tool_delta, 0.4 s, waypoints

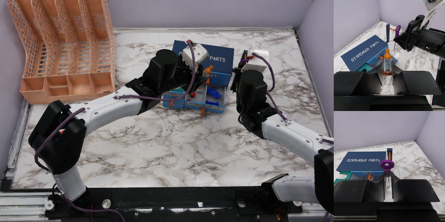R 254 732 566, 15 18 97, 99 2 -15, 14. L 115 699 529, 81 23 54, 56 -2 -83, 21. Camera 917, 1 87 50, 100 -1 0

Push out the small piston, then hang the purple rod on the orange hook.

R486505504498498499486 L492499499502497501480
